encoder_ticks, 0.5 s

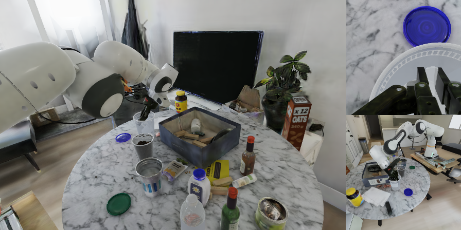R joints -1 72 31 -49 2 101 60, 656 292 104, -40 43 -81, 74 67 -1, 15. Camera 136 -418 574, 66 59 -46, 64 -77 -7
2038,2870,2396,1491,2066,3196,2734,15

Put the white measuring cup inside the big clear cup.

2036,2867,2394,1491,2075,3197,2733,14
